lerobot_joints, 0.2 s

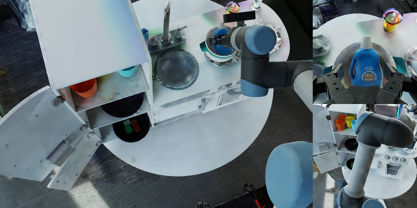R joints -199 -58 100 -161 -83 -5, 737 -77 106, 49 -4 -87, -19 -98 -6, 71. Camera 311 338 1119, 27 -10 -96, -35 -94 0
{"j1.pos": -198.6, "j2.pos": -58.0, "j3.pos": 99.8, "j4.pos": -160.6, "j5.pos": -83.3, "j6.pos": -5.0, "grip.pos": 84}

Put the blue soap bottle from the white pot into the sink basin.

{"j1.pos": -198.4, "j2.pos": -56.0, "j3.pos": 97.9, "j4.pos": -161.0, "j5.pos": -83.5, "j6.pos": -4.7, "grip.pos": 82}
